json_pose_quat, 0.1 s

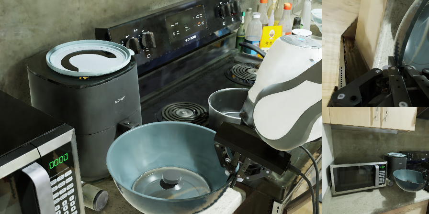R 471 -110 99, 26 3 -97, 96 9 26, 6. Camera 242 533 648, 47 -74 -48, -84 -54 0
{"arm": {"position": [0.471, -0.110, 0.099], "rotation": [0.088, 0.668, 0.732, 0.099], "gripper": 0.006}}

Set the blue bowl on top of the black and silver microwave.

{"arm": {"position": [0.471, -0.110, 0.108], "rotation": [0.094, 0.667, 0.732, 0.101], "gripper": 0.000}}
